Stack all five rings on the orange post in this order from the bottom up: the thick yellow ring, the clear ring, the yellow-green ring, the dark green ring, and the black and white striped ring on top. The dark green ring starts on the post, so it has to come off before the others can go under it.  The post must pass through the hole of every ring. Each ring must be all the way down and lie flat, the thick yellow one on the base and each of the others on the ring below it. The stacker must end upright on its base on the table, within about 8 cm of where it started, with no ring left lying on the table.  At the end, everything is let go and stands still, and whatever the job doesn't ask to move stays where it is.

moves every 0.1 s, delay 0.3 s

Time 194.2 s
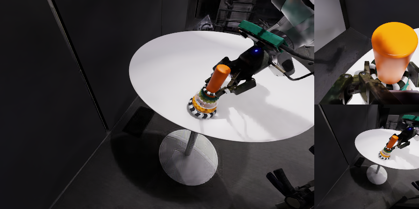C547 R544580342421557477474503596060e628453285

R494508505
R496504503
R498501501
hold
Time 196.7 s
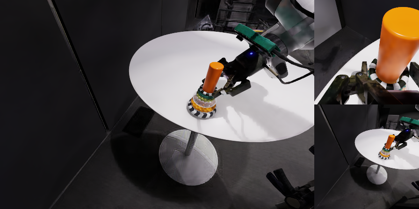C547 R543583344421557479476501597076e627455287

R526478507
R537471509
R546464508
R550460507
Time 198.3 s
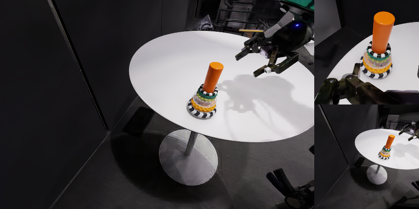C547 R567566350420557480476500597087e638446278

R500499504
R500500502
hold
hold
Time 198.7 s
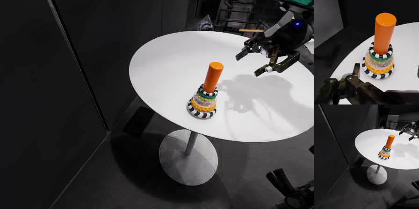C547 R567565350421557479475501597087e638446277

hold
hold
hold
hold
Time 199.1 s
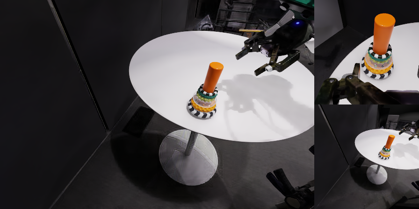C547 R567565350421557479475501597087e638446277

hold
hold
hold
hold
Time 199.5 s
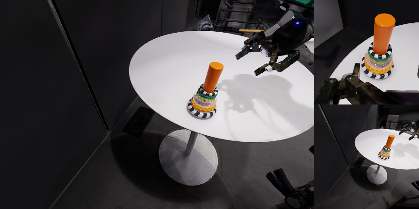C547 R567565350421557479475501597087e638446277

hold
hold
hold
hold
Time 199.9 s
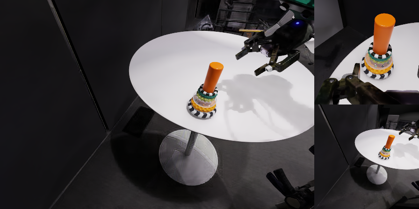C547 R567565350421557479475501597087e638446277

done
